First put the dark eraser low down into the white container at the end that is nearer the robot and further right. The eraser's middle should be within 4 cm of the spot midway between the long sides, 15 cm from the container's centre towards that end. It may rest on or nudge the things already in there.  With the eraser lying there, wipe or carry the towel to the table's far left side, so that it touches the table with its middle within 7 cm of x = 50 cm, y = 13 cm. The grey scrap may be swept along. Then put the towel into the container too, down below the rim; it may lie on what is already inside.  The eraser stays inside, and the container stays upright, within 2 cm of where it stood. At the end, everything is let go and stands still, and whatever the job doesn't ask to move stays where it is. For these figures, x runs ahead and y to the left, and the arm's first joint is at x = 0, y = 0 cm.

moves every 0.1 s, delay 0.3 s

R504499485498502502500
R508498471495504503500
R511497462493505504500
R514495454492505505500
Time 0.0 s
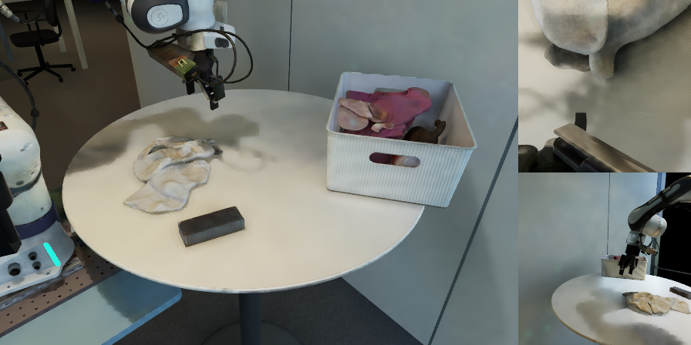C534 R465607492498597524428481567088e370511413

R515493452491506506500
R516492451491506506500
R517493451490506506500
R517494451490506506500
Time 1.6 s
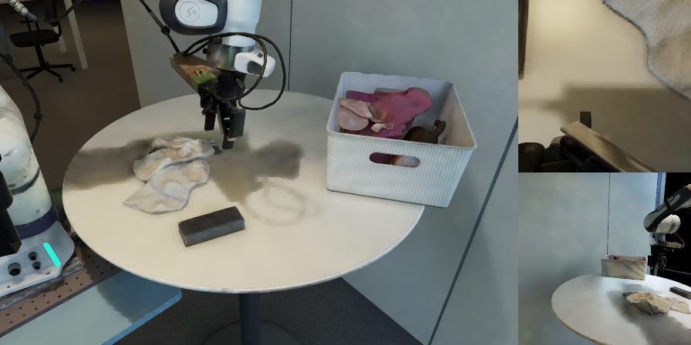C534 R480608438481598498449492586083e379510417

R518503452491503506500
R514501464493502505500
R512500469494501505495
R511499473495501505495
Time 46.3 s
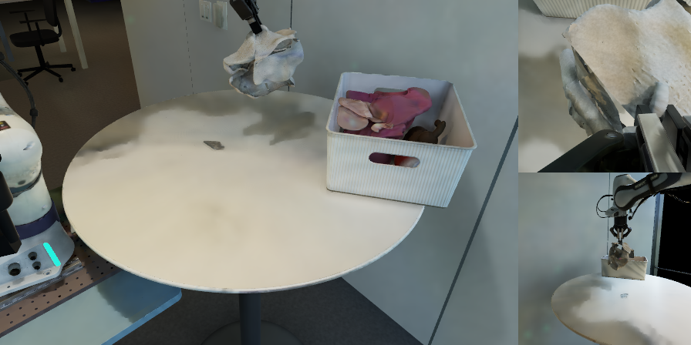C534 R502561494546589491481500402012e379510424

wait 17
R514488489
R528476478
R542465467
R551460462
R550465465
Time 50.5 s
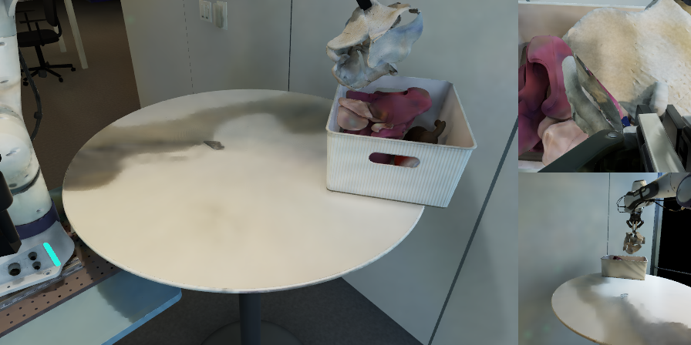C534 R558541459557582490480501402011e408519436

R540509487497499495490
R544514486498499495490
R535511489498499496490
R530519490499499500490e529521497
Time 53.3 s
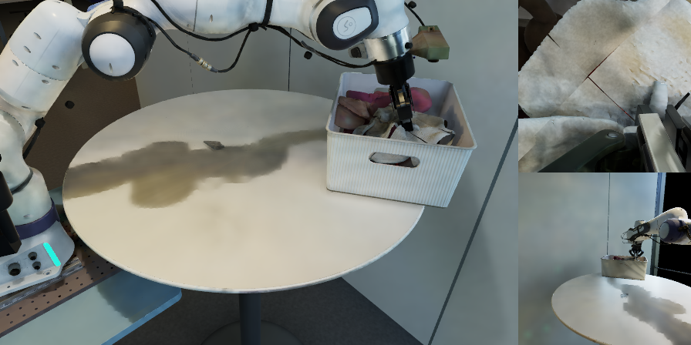C534 R584603446537593495482502402011e441548432

R497523500499501503490
R497521500499501503490
R497520502498501503490
R497520503498501502490
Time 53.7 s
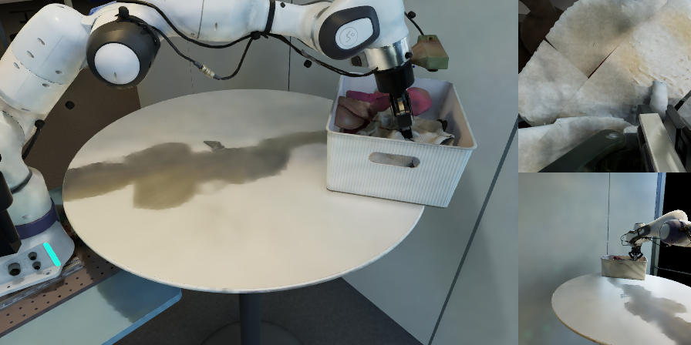C534 R585608446536593496482502402010e442550430

R498519504498501502490
R498515504
R498510504e503505496
R499506504e502503496
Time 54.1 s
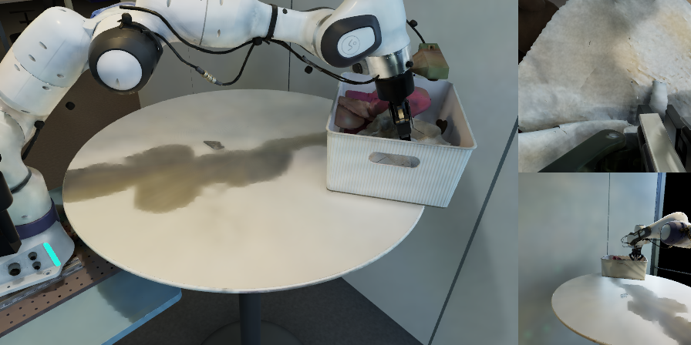C534 R585612446534594496481503402010e443551429

R498504504
R498504503
R498504504
R498503504
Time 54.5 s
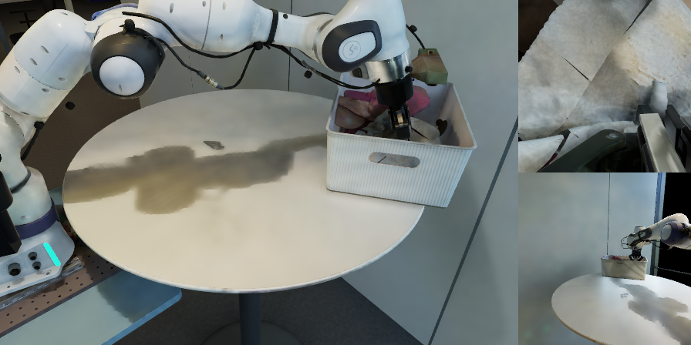C534 R585613446534594496481502402010e444552428

R498503503
R498502502
R498501501
R498500500
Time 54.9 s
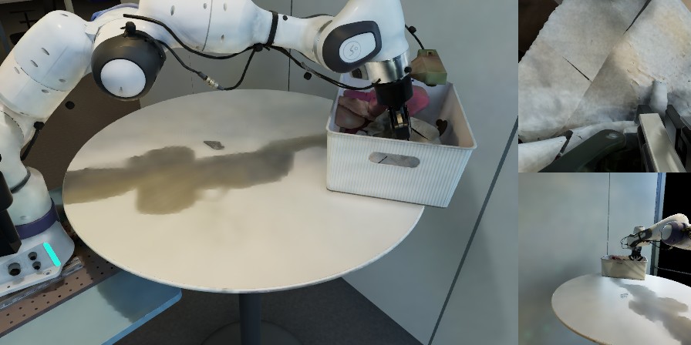C534 R585614446534594495481501402010e444552428

R498499500
hold
hold
hold
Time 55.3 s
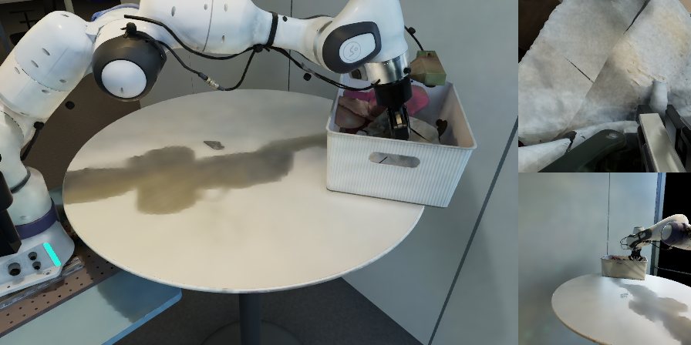C534 R584615446534594494481501402010e444553428

hold
hold
hold
hold
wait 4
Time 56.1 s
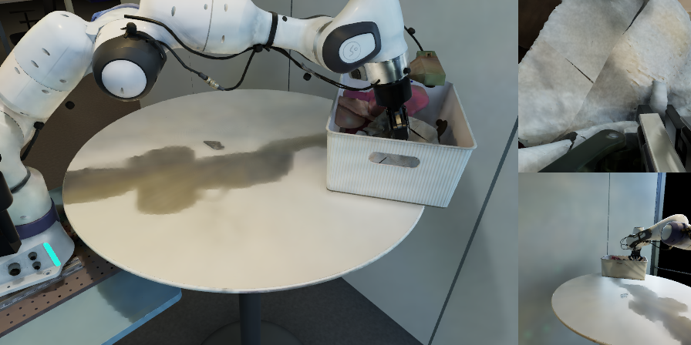C534 R584615447534594494481501402010e444553428

hold
hold
hold
hold
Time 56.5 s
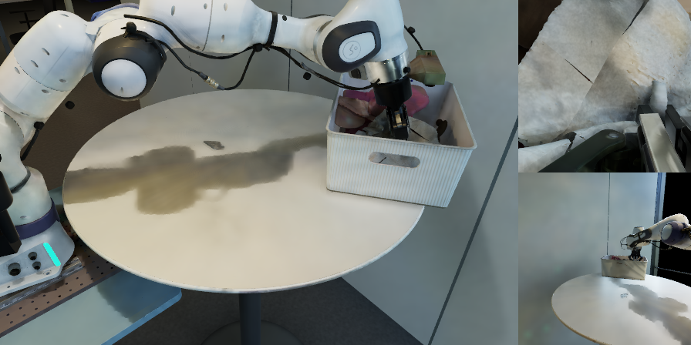C534 R584614447534594494481501402010e444552428

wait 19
R500500501500499500534
R500500501500499500534
R500500501500499500532
R500501501500499500523
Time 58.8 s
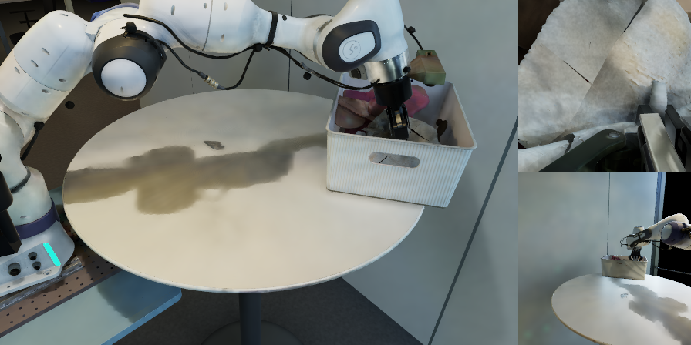C534 R584614446534594494481501402011e444552428

R500501502500499500514
R500501502
R500501502
R500501502
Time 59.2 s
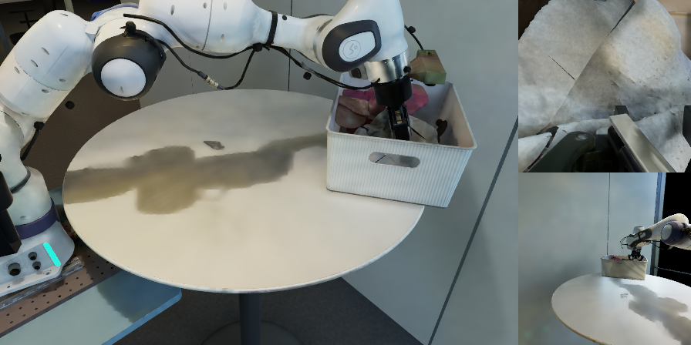C534 R584614446534594494481500402042e444552428

R500501502
R500501501
hold
hold
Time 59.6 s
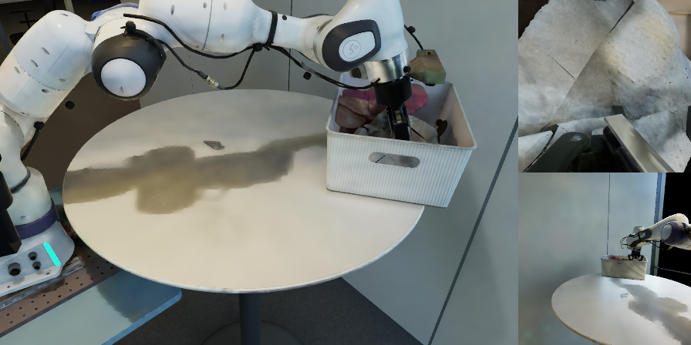C534 R584614446534594494481500402044e444552428

hold
R495485503
R491469505500500498500
R485450508499500497500
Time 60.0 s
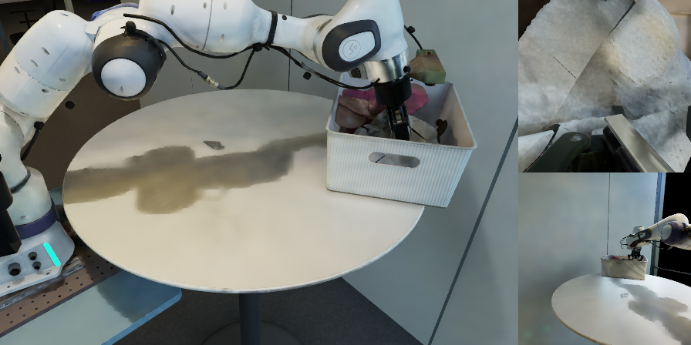C534 R584614446534594494481500402044e443552428

R479435509499501496500
R475428508499501496500
R472427506498502496500
R471429505498503496530
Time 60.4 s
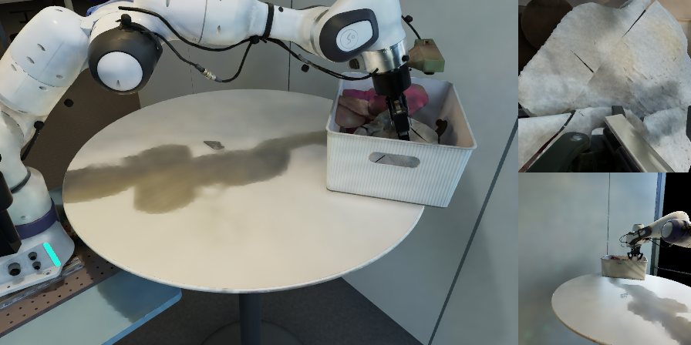C534 R583604449537593494483500401044e441547429

R472432505499503496530
R479454501499504497527
R486475498499504499518
R492493495500504500508
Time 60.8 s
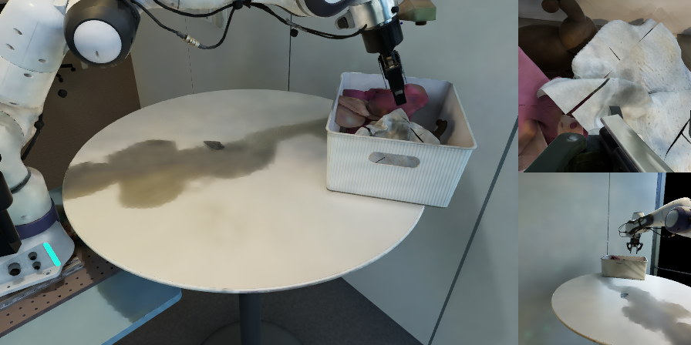C534 R578584452541591493485500401052e434539430

R497502495500504500500
R499503494500504500500
R500500494500504500500
R501498494
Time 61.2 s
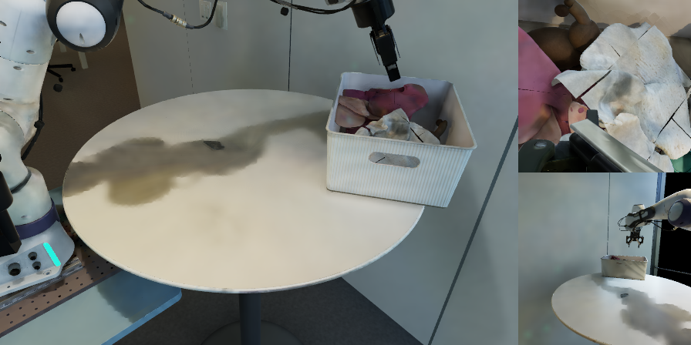C534 R573575454543590493484499401075e429533430

R502497495
R501497496
R501497498e501500495
R501498500
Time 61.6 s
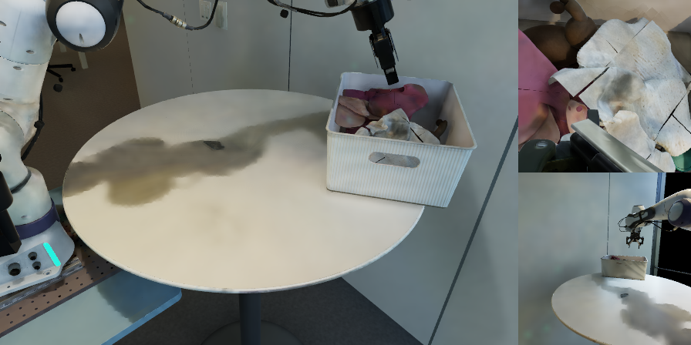C534 R573576453542590492482500402074e429533430

hold
hold
R501501501
R502501501
